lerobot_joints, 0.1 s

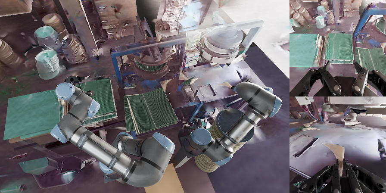R joints -151 -141 -87 -32 137 -75, 412 -912 4, 71 24 -67, 33 -95 0, 20. L joints -45 -54 -111 -85 71 41, 375 373 425, 47 0 -88, 1 -100 1, 88. Camera -231 138 1261, 52 -13 -85, -26 -97 0
{"right_j1.pos": -150.5, "right_j2.pos": -140.5, "right_j3.pos": -86.8, "right_j4.pos": -31.6, "right_j5.pos": 137.0, "right_j6.pos": -75.2, "right_grip.pos": 23, "left_j1.pos": -44.7, "left_j2.pos": -53.8, "left_j3.pos": -111.2, "left_j4.pos": -85.0, "left_j5.pos": 70.7, "left_j6.pos": 40.7, "left_grip.pos": 100}

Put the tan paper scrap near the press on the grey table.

{"right_j1.pos": -150.5, "right_j2.pos": -141.3, "right_j3.pos": -86.7, "right_j4.pos": -30.9, "right_j5.pos": 137.0, "right_j6.pos": -75.1, "right_grip.pos": 41, "left_j1.pos": -44.7, "left_j2.pos": -53.8, "left_j3.pos": -111.2, "left_j4.pos": -85.0, "left_j5.pos": 70.7, "left_j6.pos": 40.7, "left_grip.pos": 100}
